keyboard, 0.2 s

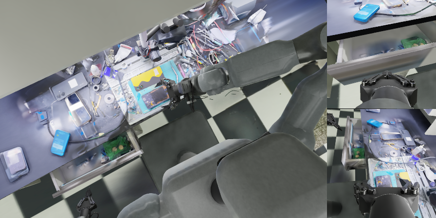R -21 984 185, -60 80 -5, -31 -17 93, 89. L -371 1197 -240, -13 74 66, 98 -1 20, 0. Camera 1144, 0 99 13, 100 0 0

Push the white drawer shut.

L> a8 f1 w16
